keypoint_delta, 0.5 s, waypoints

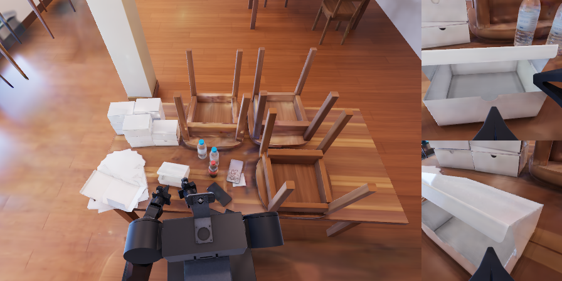R -189 1244 574, -44 31 84, 89 7 44, 0. L -268 1235 537, 29 25 92, 95 -1 -30, 0. Camera 1324, -2 82 57, 100 2 0

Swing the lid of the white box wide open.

R498503499501500499501500499 L475499538523502488525502493
